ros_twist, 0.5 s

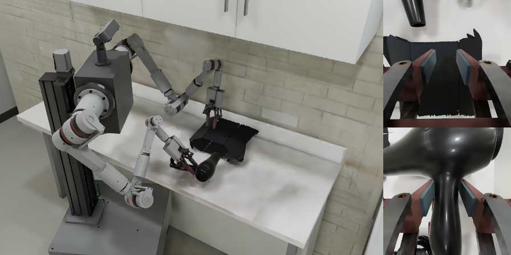R 405 -68 66, 65 -7 -76, -27 -95 -14, 37. L 466 163 174, -9 -19 -98, -91 42 0, 33. Camera 539 -1497 1290, -9 82 -56, 99 10 0

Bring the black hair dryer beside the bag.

right_twist: {linear: {x: 0.008, y: 0.008, z: -0.010}, angular: {x: 0.00, y: 0.00, z: 0.00}}
right_gripper: {position: 0.000}
left_twist: {linear: {x: 0.000, y: 0.000, z: 0.000}, angular: {x: 0.00, y: 0.00, z: 0.00}}
left_gripper: {position: 0.033}
